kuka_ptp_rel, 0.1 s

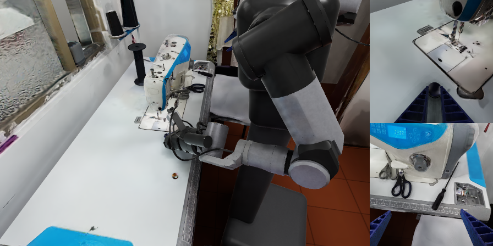R joints 55 -47 -45 -126 -110 47 -145, 237 -421 200, 74 30 -60, 38 -92 2, 103. L joints 30 9 -14 -117 43 23 137, 307 124 22, 80 -37 -47, -41 -91 0, 19. Camera -20 658 652, 31 -67 -67, -91 -41 -1

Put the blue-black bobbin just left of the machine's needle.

L: PTP_REL {A1 -1.52, A2 -0.49, A3 0.08, A4 1.30, A5 -0.68, A6 0.10, A7 -0.70}
L: GRIP(7.0)
